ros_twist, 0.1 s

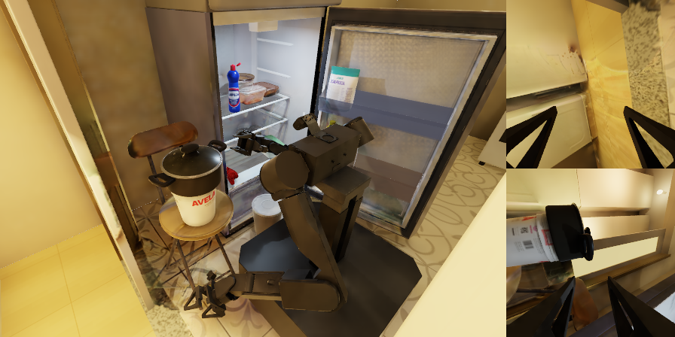R 322 161 715, -13 91 40, 10 -39 91, 49. L 40 558 298, 32 80 -50, -19 -47 -86, 99. Camera -443 701 1224, 63 -53 -56, -64 -77 0

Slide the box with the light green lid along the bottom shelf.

right_twist: {linear: {x: 0.001, y: -0.047, z: -0.020}, angular: {x: 0.17, y: 0.02, z: -0.24}}
right_gripper: {position: 0.050}
left_twist: {linear: {x: 0.000, y: 0.000, z: 0.000}, angular: {x: 0.00, y: 0.00, z: 0.00}}
left_gripper: {position: 0.100}
